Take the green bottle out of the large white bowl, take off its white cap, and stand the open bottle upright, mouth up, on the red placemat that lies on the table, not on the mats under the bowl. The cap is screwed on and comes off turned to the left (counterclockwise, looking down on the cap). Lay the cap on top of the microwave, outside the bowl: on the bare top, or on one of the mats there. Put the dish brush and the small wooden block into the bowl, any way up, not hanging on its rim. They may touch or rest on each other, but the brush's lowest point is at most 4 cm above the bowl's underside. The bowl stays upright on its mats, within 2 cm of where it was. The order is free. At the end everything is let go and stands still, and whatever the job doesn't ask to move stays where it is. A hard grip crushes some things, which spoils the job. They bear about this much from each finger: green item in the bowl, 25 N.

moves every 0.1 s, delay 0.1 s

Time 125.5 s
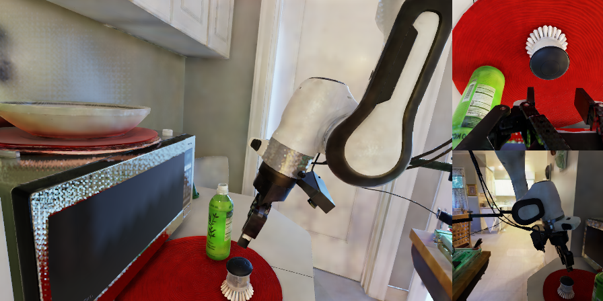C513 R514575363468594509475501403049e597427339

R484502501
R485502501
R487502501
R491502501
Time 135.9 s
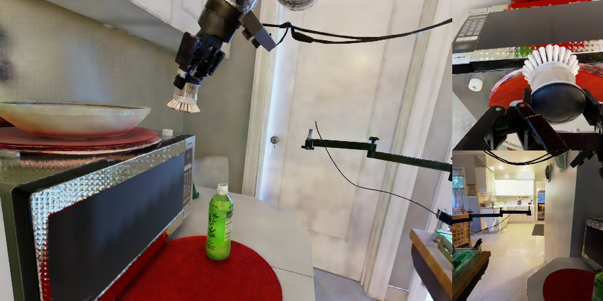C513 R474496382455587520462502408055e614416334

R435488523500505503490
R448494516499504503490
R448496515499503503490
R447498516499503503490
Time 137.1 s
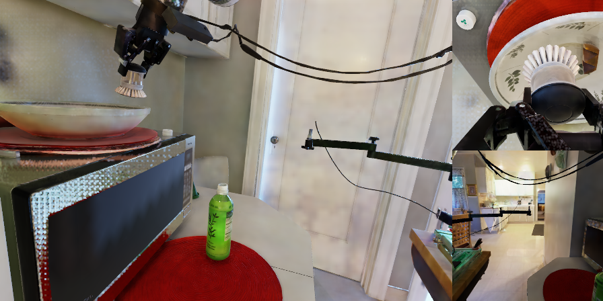C513 R439493399453584527456504410055e583440341

R458532510497503505490
R464527507497503505490
R471526504497502505490
R477522502497502505490
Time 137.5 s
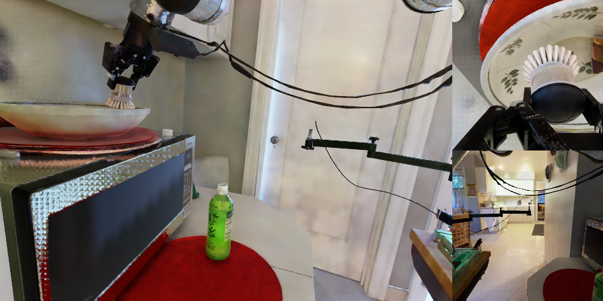C513 R433501402453583529454505411055e577448343

R481520500497502505490
R482517500496502505490
R483515499497501506490
R484512500497501506490
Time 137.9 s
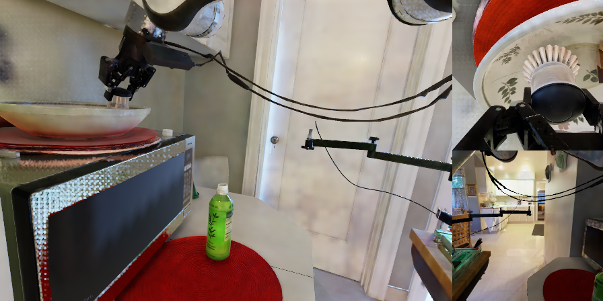C513 R430508402453584529454505411055e574453344

R485511499497501506490
R486510499496501505490
R486510498496501505490
R486510498496501505490
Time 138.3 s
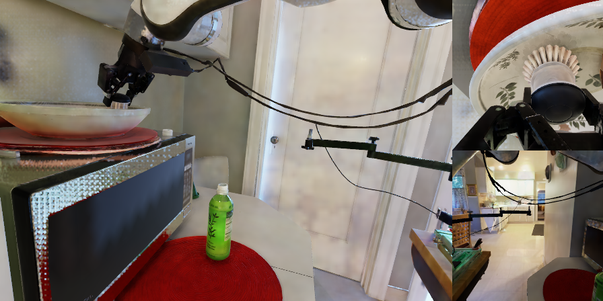C513 R430511403453583529454505411055e573455344

R486508498497501505490
R487505498497501506490
R487502498497501506490
R488501498497502505490
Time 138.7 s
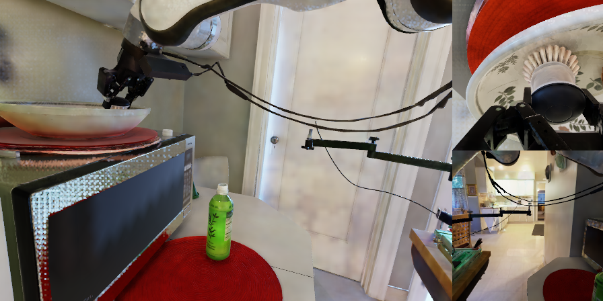C513 R429513403453583529454505411055e572456345

R489501498496502505490
R489501498497501505490
R490502498497501504490
R493502499498501503490
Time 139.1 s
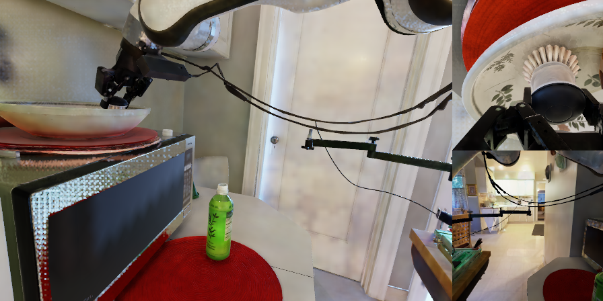C513 R428513403451583528453502412055e572457345

R496501500
R498499500
hold
hold
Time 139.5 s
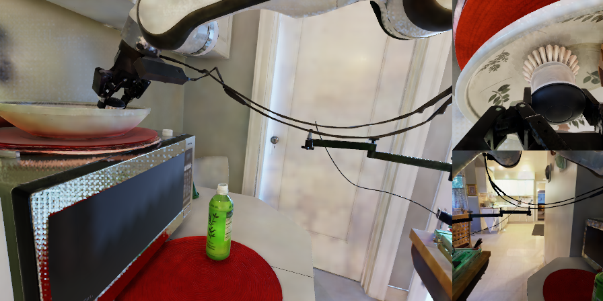C513 R426513403449582527452500412055e572458346

hold
hold
R502501499
R502501499
R502501499
R502501499
R502501499
R502501499
R502501499
R502501499
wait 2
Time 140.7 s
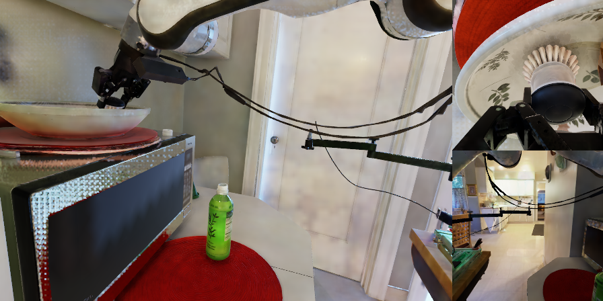C513 R426513403449582527452500412055e572459346

hold
hold
hold
R501498499500500500528
R501498499500500500528
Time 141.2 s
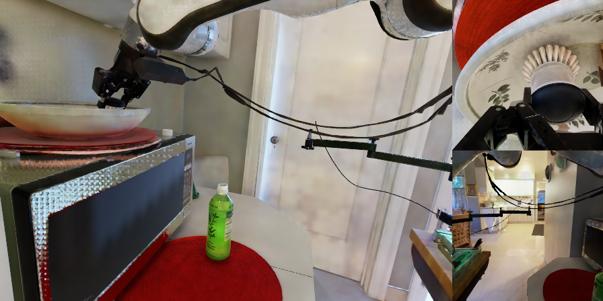C513 R426513403449582527452500412055e572458346

R501497500500500500528
R501497500500500500520
R512482494500500499512
R523467488
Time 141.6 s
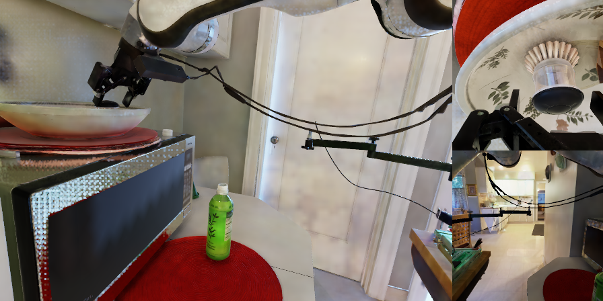C513 R426511402449582527452499412082e573455345

R534453483
R543445480
R551446479
R555450479
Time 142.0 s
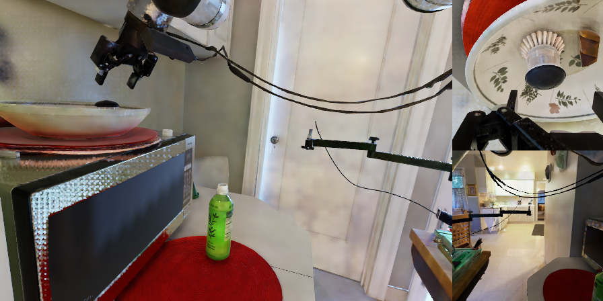C513 R431498397448581526453498412082e579446342

R557455479501500497500
R558457478501501497500
R545473485501501497500
R531487492501501497500
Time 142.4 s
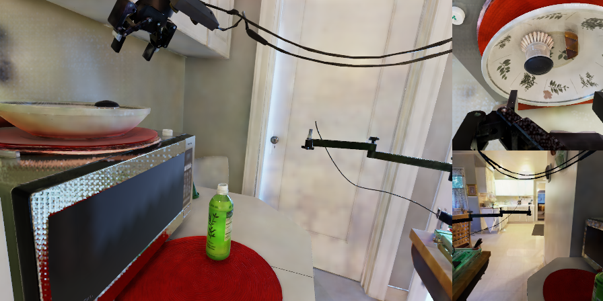C513 R446480389447581525454498411082e592430337

R518500500501502497500
R509506505502502498500
R504506507503502498500
R501503507503502499500
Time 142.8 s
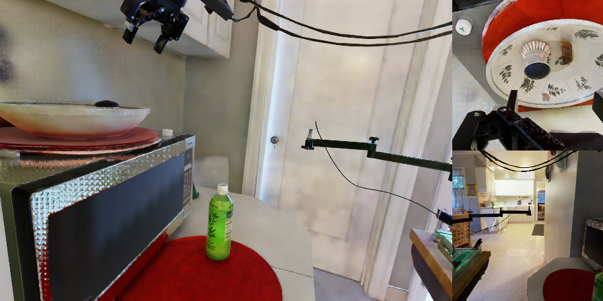C513 R451480388449582525454498411082e598425336

R499499505
R498498503
R497498502
R497498502
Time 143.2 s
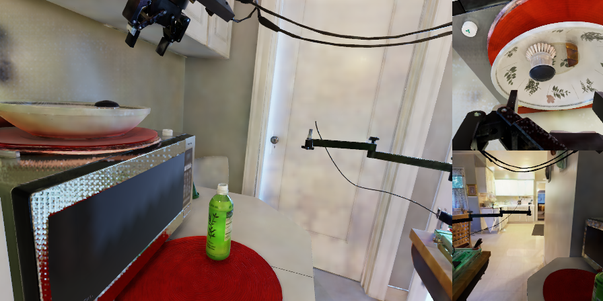C513 R451480389450582527452500412082e598425335

R497499501
R497499501
R497499501
R497499501
R497499501
R497500501
R498500501
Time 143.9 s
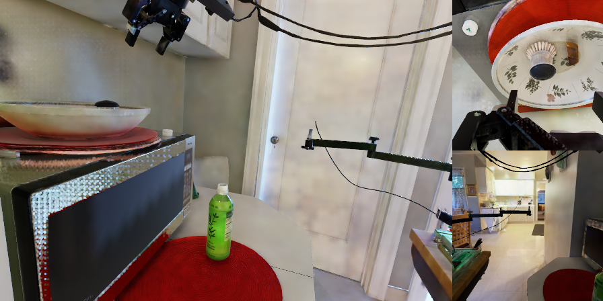C513 R451480389450582527452500412082e597425335

R498501501
R498501501
hold
hold
hold
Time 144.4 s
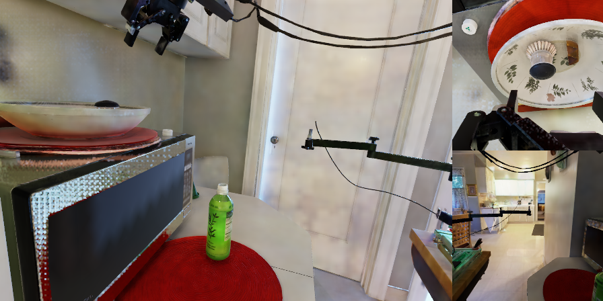C513 R450480389449582527452500412082e597426335

hold
hold
hold
hold
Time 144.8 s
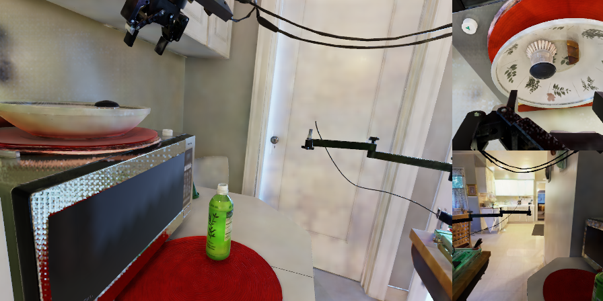C513 R450480389449582528452500412082e597426335

hold
hold
hold
hold
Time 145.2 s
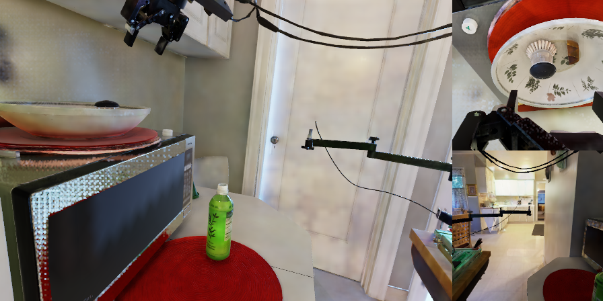C513 R450480389449582528452500412082e597426335

hold
hold
hold
hold
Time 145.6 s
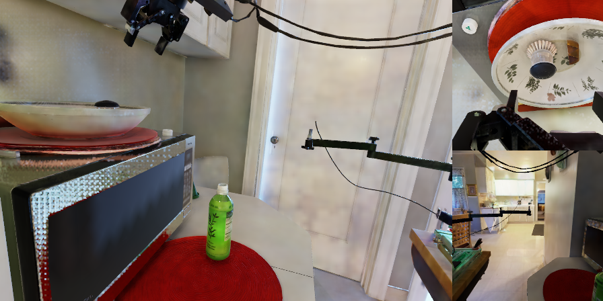C513 R450480390449582528452500412082e597426335

done
